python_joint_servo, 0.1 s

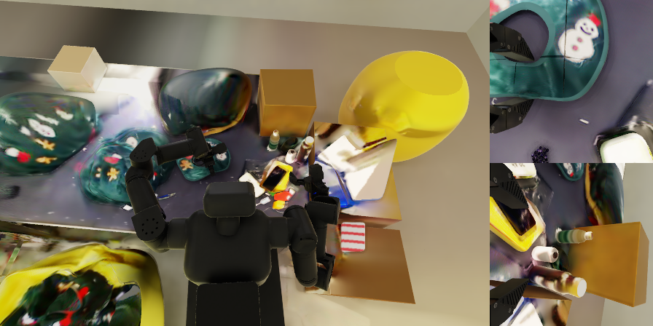R joints 28 -11 -36 -155 -6 67 42, 374 -353 192, 79 19 -59, 25 -97 2, 108. L joints -86 30 -102 -91 65 71 -13, 459 125 38, 8 0 -100, -93 -35 -8, 62. Camera -160 -32 1308, 46 -3 -89, -3 -100 2
right.servo_j([0.495, -0.190, -0.620, -2.702, -0.105, 1.177, 0.728])
right.gripper.move(0.108)
left.servo_j([-1.506, 0.532, -1.783, -1.594, 1.132, 1.244, -0.224])
left.gripper.move(0.062)

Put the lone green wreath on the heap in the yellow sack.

left.servo_j([-1.590, 0.609, -1.734, -1.768, 1.153, 1.287, -0.147])
left.gripper.move(0.021)
